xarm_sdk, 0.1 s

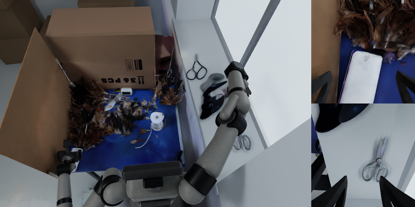R 386 -465 415, -9 0 -100, 4 -100 0, 44. L 299 500 102, 64 13 -75, 3 -99 -14, 88. Camera -136 -5 1282, 53 -4 -85, -9 -100 -1
right.set_servo_cartesian([386.1, -465.0, 414.8, -179.9, 5.2, 2.2])
right.set_gripper_position(411)
left.set_servo_cartesian([298.9, 500.4, 102.5, -169.7, -39.9, -4.6])
left.set_gripper_position(832)

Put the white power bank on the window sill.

right.set_servo_cartesian([386.4, -464.9, 415.0, -179.9, 5.2, 2.2])
right.set_gripper_position(419)
left.set_servo_cartesian([273.3, 507.1, 85.6, -170.5, -41.8, -1.4])
left.set_gripper_position(845)
